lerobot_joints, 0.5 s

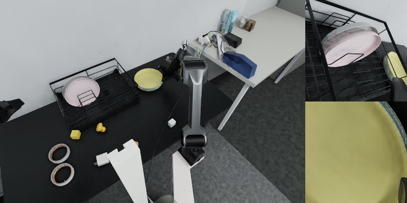R joints -34 126 -92 29 56 5, 426 -485 49, 33 26 -91, -75 -50 -42, 4. L joints 11 91 -76 -71 59 39, 425 190 325, 57 -72 -39, -33 -64 69, 23. Camera -146 18 802, 50 -36 -79, -59 -81 0
{"right_j1.pos": -33.6, "right_j2.pos": 126.4, "right_j3.pos": -92.2, "right_j4.pos": 29.2, "right_j5.pos": 55.8, "right_j6.pos": 5.0, "right_grip.pos": 4, "left_j1.pos": 10.9, "left_j2.pos": 91.1, "left_j3.pos": -76.0, "left_j4.pos": -71.0, "left_j5.pos": 59.0, "left_j6.pos": 39.1, "left_grip.pos": 23}

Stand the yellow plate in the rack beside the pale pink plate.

{"right_j1.pos": -33.5, "right_j2.pos": 126.3, "right_j3.pos": -91.5, "right_j4.pos": 29.7, "right_j5.pos": 55.0, "right_j6.pos": 4.4, "right_grip.pos": 0, "left_j1.pos": 10.9, "left_j2.pos": 91.1, "left_j3.pos": -76.0, "left_j4.pos": -71.0, "left_j5.pos": 59.0, "left_j6.pos": 39.1, "left_grip.pos": 25}
